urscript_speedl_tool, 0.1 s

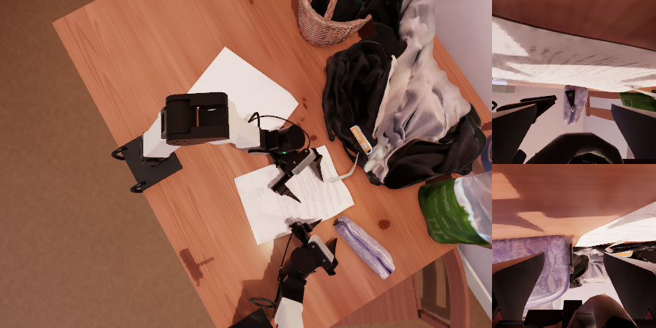R 228 879 -75, 65 51 56, -62 -6 78, 66. L 183 876 45, 61 39 -69, 73 6 68, 88. Camera 913, 0 99 13, 100 0 0

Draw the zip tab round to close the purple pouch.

speedl(in_tool([0.000, 0.000, 0.000, 0.00, 0.00, 0.00]), a=5) # right
rq_move(61) # right
speedl(in_tool([-0.012, 0.002, -0.001, -0.04, 0.00, 0.01]), a=5) # left
rq_move(0) # left
